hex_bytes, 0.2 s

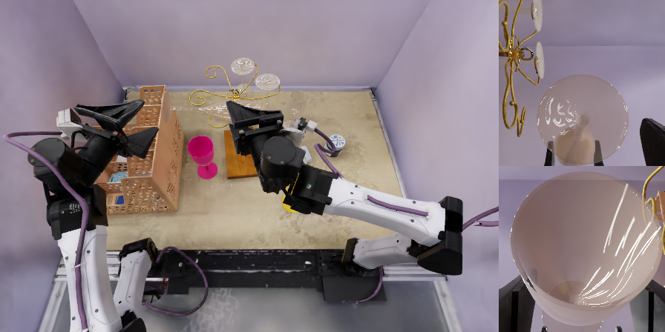R -31 446 380, -27 0 96, -1 100 0, 54. L -234 445 368, 36 0 93, 0 -100 0, 87. Camera 859, 0 88 48, 100 0 0

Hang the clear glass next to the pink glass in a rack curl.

8018058037FD81780987C7CE8218527EA7DF82B000
